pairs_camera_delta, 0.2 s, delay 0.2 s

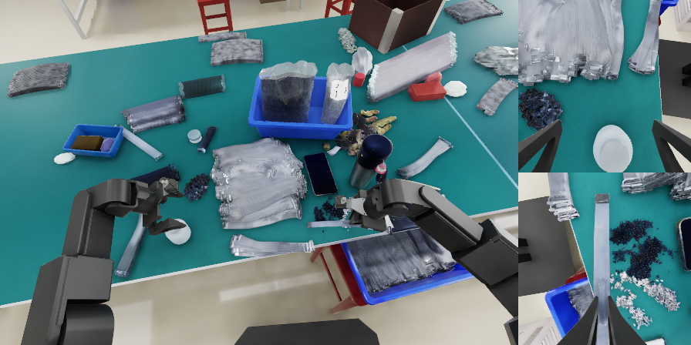R 264 137 738, -26 49 83, 11 -84 53, 9. L -216 103 716, 63 29 72, 22 82 -53, 90. Base. Camera 795, -4 -53 -85

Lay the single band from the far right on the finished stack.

R: position x=-101 y=+22 z=-2 rotation rx=-0.5 ry=-0.8 rz=-0.4 grip=-9 | L: position x=+0 y=+0 z=+0 rotation rx=+0.0 ry=-0.1 rz=+0.1 grip=+1
